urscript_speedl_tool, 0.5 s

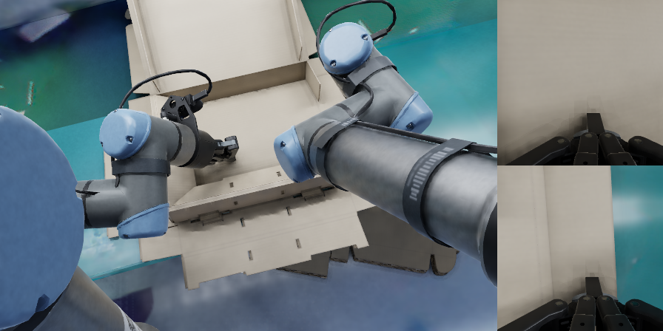R 216 706 487, 36 90 25, 91 -40 14, 0. L -101 726 399, 41 85 32, 89 -46 8, 0. Camera 752, -7 89 46, 100 8 0

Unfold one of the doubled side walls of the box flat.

speedl(in_tool([-0.004, 0.009, 0.031, 0.04, 0.00, -0.01]), a=5) # right
rq_move(255) # right
speedl(in_tool([0.000, 0.000, 0.000, 0.00, 0.00, 0.00]), a=5) # left
rq_move(255) # left
